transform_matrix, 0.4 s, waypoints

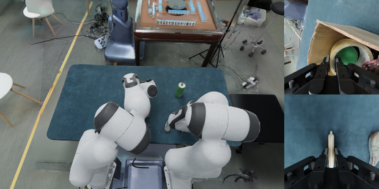R 301 -294 27, 0 0 -100, -4 100 0, 12. L 532 59 129, 53 34 -78, -66 -42 -63, 10. Camera -114 -19 1136, 51 3 -86, 6 -100 0
right matrix: -0.999 -0.039 0.001 0.301 -0.039 0.999 0.004 -0.294 -0.001 0.004 -1.000 0.027; gripper: 0.012
left matrix: 0.541 -0.655 0.528 0.532 -0.841 -0.422 0.338 0.059 0.001 -0.627 -0.779 0.129; gripper: 0.010

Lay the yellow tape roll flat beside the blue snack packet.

right matrix: -0.999 -0.041 0.001 0.301 -0.041 0.999 0.004 -0.294 -0.002 0.003 -1.000 0.027; gripper: 0.000
left matrix: 0.549 -0.712 0.438 0.530 -0.836 -0.469 0.286 0.060 0.002 -0.523 -0.852 0.140; gripper: 0.000
